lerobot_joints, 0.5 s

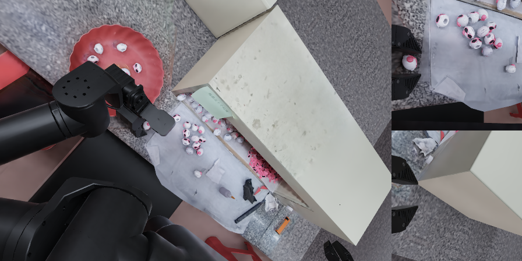R joints 34 -33 -63 -124 8 46 92, 278 -559 186, 51 25 -82, 50 -86 5, 35. L joints 42 43 10 -138 -20 21 -75, 182 197 20, -1 -50 -87, -100 2 0, 35. Camera 132 344 767, 18 -34 -92, 62 -69 38
{"right_j1.pos": 33.6, "right_j2.pos": -32.9, "right_j3.pos": -63.0, "right_j4.pos": -123.6, "right_j5.pos": 8.3, "right_j6.pos": 46.0, "right_j7.pos": 91.7, "right_grip.pos": 33, "left_j1.pos": 41.9, "left_j2.pos": 43.4, "left_j3.pos": 9.9, "left_j4.pos": -138.0, "left_j5.pos": -19.9, "left_j6.pos": 20.5, "left_j7.pos": -75.3, "left_grip.pos": 32}

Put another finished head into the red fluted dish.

{"right_j1.pos": 33.6, "right_j2.pos": -32.9, "right_j3.pos": -63.0, "right_j4.pos": -123.6, "right_j5.pos": 8.3, "right_j6.pos": 46.0, "right_j7.pos": 91.7, "right_grip.pos": 32, "left_j1.pos": 41.5, "left_j2.pos": 43.5, "left_j3.pos": 9.5, "left_j4.pos": -138.0, "left_j5.pos": -20.0, "left_j6.pos": 20.7, "left_j7.pos": -75.3, "left_grip.pos": 14}
